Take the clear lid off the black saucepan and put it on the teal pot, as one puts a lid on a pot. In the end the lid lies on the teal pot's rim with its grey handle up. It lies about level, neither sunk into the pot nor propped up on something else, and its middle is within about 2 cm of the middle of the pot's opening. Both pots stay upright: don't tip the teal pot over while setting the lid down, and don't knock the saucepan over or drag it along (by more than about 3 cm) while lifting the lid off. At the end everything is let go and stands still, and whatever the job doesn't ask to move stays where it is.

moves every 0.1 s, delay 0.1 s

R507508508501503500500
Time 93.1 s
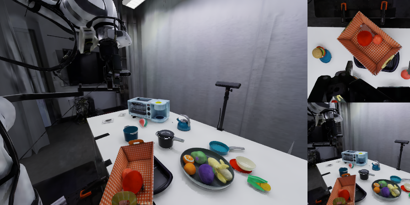C515 R455514361508596472441527576088e385442279

R514515516502506500500
R521524524503510500491
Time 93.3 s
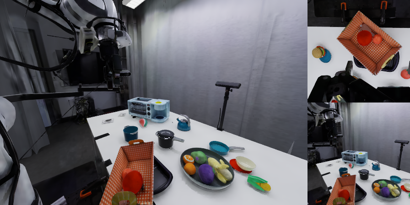C515 R455514362508596473442526577088e385442280

R526530529504512500491
R526530530503512501492
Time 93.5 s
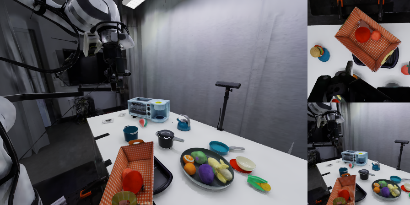C515 R458517365508596475445525580084e387441282

R525530531503513501494
R525528533504513501494
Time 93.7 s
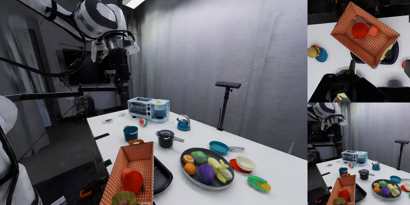C515 R462523368507597476450524583079e391439286

R526526536504513500494
R520517529503510501500
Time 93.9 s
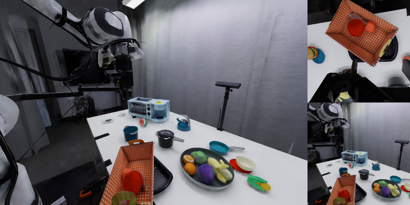C515 R466528372505597478455522586073e395438290

R521517530503510501494
R524518531504511500494
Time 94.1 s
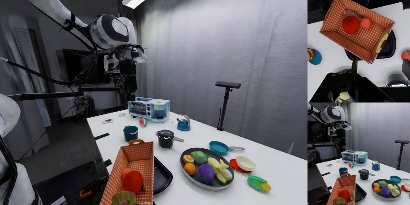C515 R468532376504598479459521589073e399437294

R527522534504513500494
R523517528503510500500
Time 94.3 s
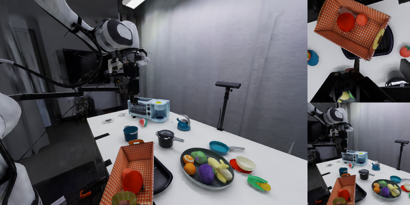C515 R472535381503598482465518592067e404437298

R524519529502510500493
R527520531503511499493
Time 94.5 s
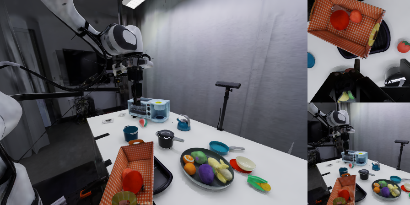C515 R474538383501599483468516593067e408437300

R530523534503512499494
R526519527502509499500
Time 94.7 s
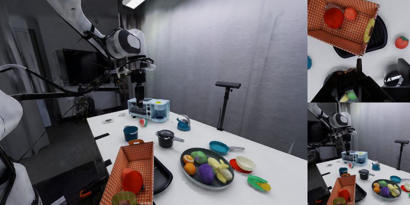C515 R477541387501599485473514595060e412437303

R527521528502509499494
R528522530503510499494
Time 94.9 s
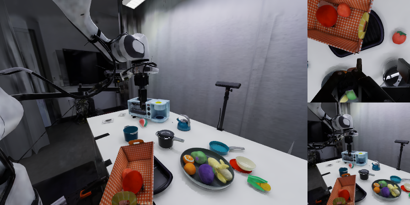C515 R480545391500599487478513597061e417437306

R530524533503512498494
R525519527502509499500
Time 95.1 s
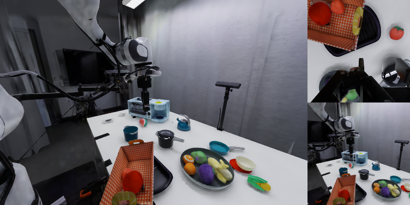C515 R484550395500599489484511598054e423438309

R526521528502510499495
R527523530503510499495
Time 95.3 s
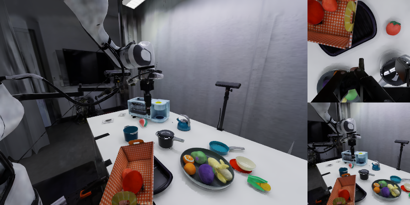C515 R486552398499599490488510599054e426439311

R530526533504512499495
R526521527503509499500
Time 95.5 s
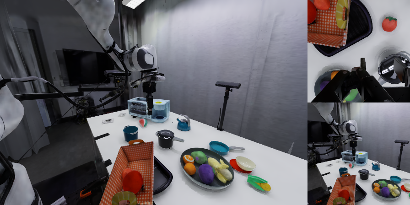C515 R489556401499600492493508599050e431441314

R527524527503510499500
R529526527503511499500
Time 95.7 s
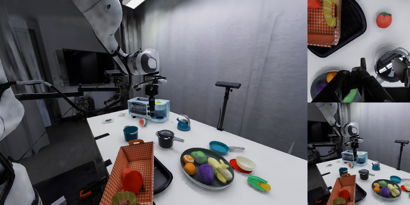C515 R492560405499600494497506600049e435443317

R531529530503512498500
R526523525502509499500
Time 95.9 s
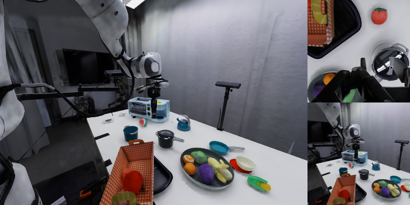C515 R495564408499600496503504600049e439445319

R524525526502508499500
R522524525502508498500
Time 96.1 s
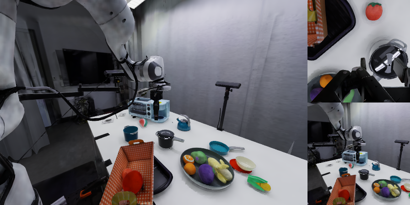C515 R498568411498600497507503600049e444448321

R521523524502508498500
R519521522502507498500
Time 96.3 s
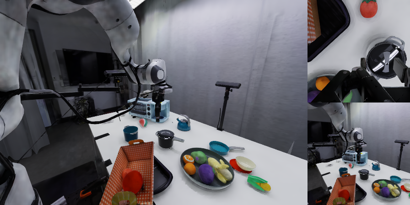C515 R501572414498600499512501599049e448451324

R516515518501505498500
R515512515500503498500
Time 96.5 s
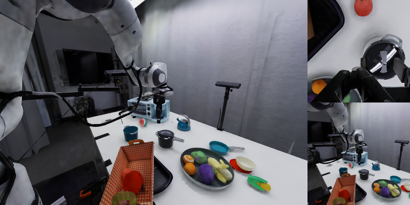C515 R502575416498600500514501599049e449453326

R513510513
R513509512
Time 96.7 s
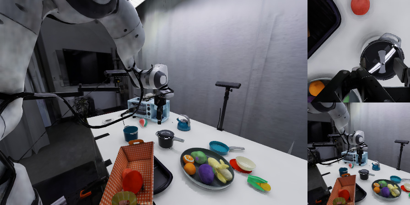C515 R503577417498600500515500599049e451454327

R512508511
R512508510
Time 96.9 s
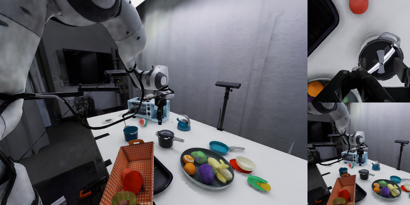C515 R504579418498600500516501599049e452456328

R511508510
R511508510
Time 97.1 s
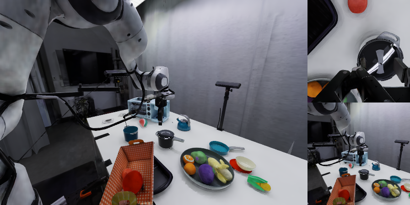C515 R505580419498600500516501599049e453456329

R510507509
R509504508
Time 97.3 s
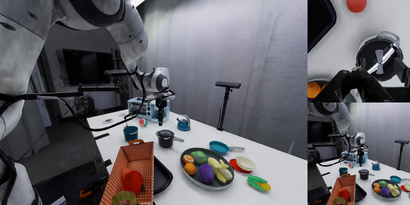C515 R505581419497600500516501599049e454457329

R509502507
R508500506
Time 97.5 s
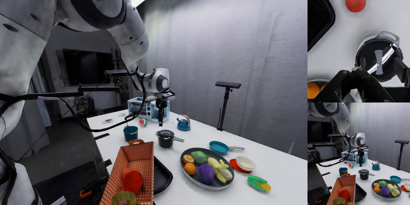C515 R505582420497600500516501599049e454458330

R508500505
R506500505
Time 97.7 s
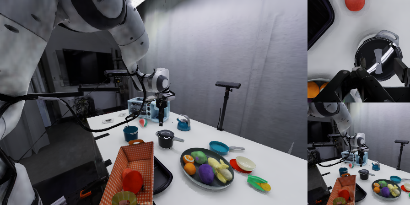C515 R506582420498600500516500599049e454458330

R504501503
R502501502
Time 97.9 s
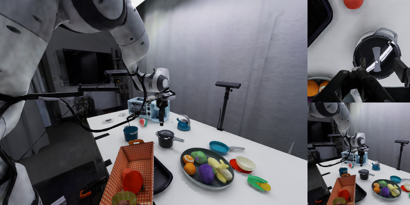C515 R507582421499600500516500599049e454459330

hold
hold
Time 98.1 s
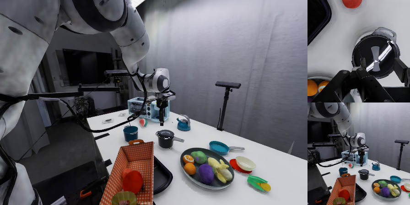C515 R507582421500600500516500599049e455459331

hold
hold
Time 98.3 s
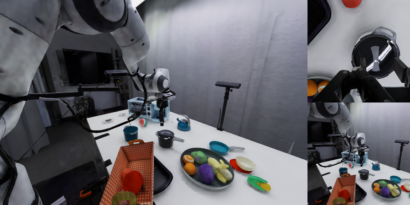C515 R508582421500600500516500599049e455459331

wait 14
R505507499500498500500
R510515500500497500500
R515524501500495500491
R517531503501494500491
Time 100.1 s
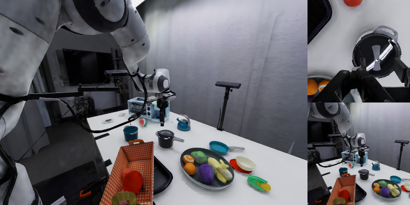C515 R509583420500600498515502599049e456460331

R517532506502494501491
R514530508502494501500
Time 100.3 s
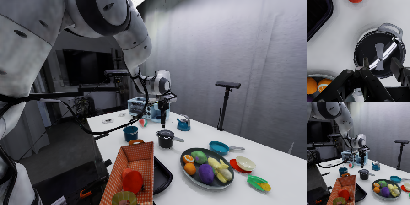C515 R510588420500600498513502599040e457462332

R511526509502495500500
R509521509502496500500
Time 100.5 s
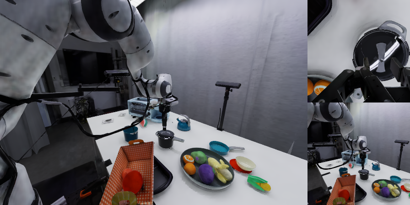C515 R512591420500600498512502599040e459464333

R507518508503497500500
R506514507503497500500
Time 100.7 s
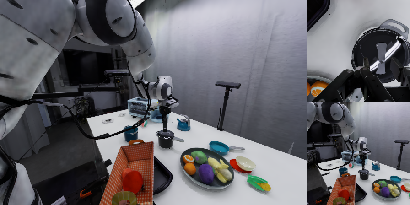C515 R512593420500600498511502599040e460466334

R506513507502497500500
R505513506502497500500
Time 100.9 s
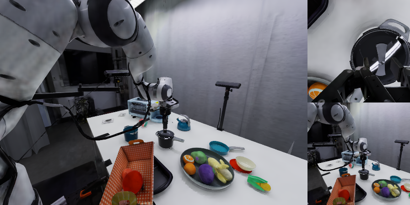C515 R512595420499600498511502599040e461467334

R505514507502497500500
R505514506502497499500
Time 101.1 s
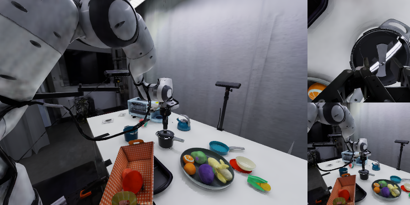C515 R512596420499600498511502599040e461467335

R505512506502498499500
R505509506502498499500
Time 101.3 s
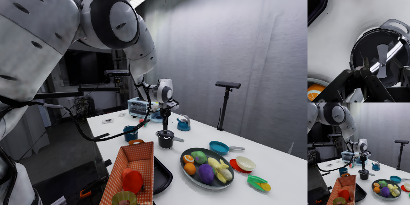C515 R512597420499600498510502599040e461468335

R505507507
R504505507
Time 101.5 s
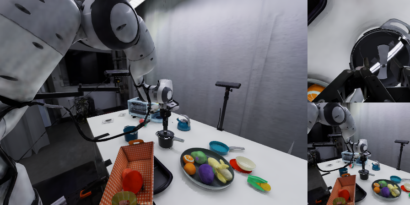C515 R512597420499600498510502599040e461468335

R504505507
R504506506
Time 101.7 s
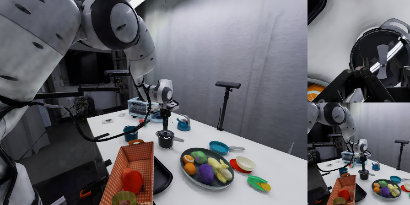C515 R513597420500600498510502599040e461468335

R504506505
R503505503
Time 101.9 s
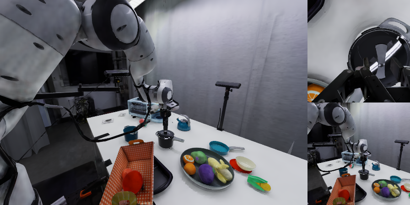C515 R513598421500600499510501600040e462468336

R502502502
hold
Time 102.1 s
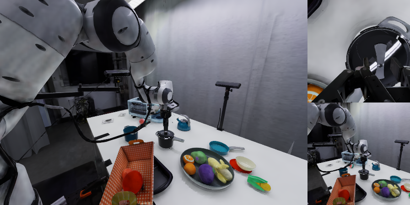C515 R514599422500600500509500600040e462469336

hold
hold
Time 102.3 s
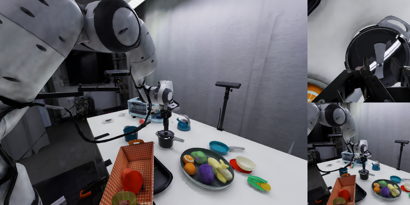C515 R514599422500600500509500600040e462469336

hold
R499499500500500501460
R499499499500500501460
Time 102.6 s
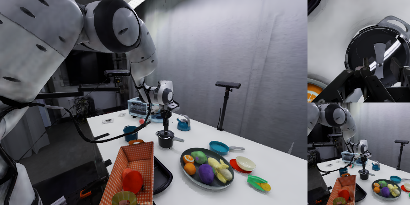C515 R514599422500600500508500600040e462469336

R499499499500500501460
R498501498500500501475
